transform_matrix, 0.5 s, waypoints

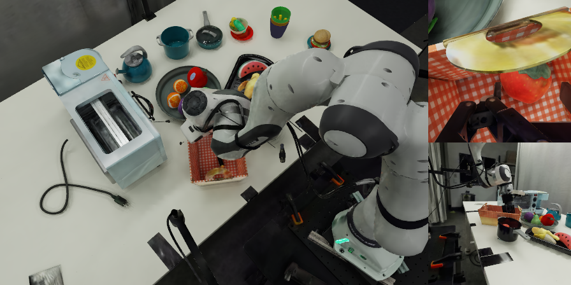R 532 99 38, 9 -32 -94, -78 -61 14, 69. Camera 113 469 1059, 35 -29 -89, -65 -76 -1
matrix: 0.621 -0.779 0.086 0.532 -0.723 -0.612 -0.319 0.099 0.302 0.136 -0.944 0.038; gripper: 0.069

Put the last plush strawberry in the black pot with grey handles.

matrix: 0.618 -0.781 0.088 0.541 -0.723 -0.609 -0.327 0.095 0.309 0.138 -0.941 0.032
